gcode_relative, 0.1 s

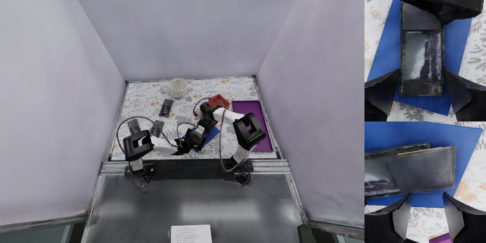R 262 -167 29, 16 12 -98, 73 -68 4, 51. L 189 -73 27, 66 -47 -59, -58 -81 -1, 76. Camera -179 -20 952, 49 4 -87, -3 -100 -6

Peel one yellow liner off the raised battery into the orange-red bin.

T1 G91 G1 X-1.9 Y-2.1 Z0.0 A0.2 B0.1 C-0.3 S47.3
T2 G91 G1 X-0.6 Y0.0 Z0.0 A0.0 B0.0 C0.0 S55.6
